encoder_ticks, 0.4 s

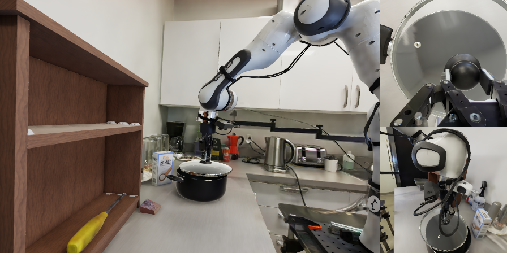R joints -17 21 -17 -114 7 134 -20, 510 -322 178, -1 1 -100, 30 95 0, 46. Camera 424 530 354, 19 -98 -4, -98 -20 5
1857,2286,1858,749,2133,3573,1823,46

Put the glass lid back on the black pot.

1846,2327,1861,795,2152,3576,1811,6
